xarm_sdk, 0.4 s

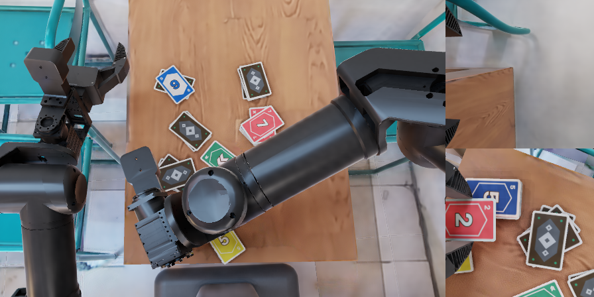R 205 79 57, 0 0 -100, 39 -92 0, 53. L 578 232 118, 94 -15 -29, -15 -99 1, 94. Camera 189 -1 750, 24 -1 -97, -4 -100 0
right.set_servo_cartesian([204.7, 78.6, 56.8, 180.0, -0.1, 23.0])
right.set_gripper_position(475)
left.set_servo_cartesian([577.5, 232.0, 118.1, 177.3, -73.0, -6.3])
left.set_gripper_position(850)

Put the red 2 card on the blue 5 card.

right.set_servo_cartesian([211.4, 107.2, 50.0, 179.8, 0.0, 20.6])
right.set_gripper_position(443)
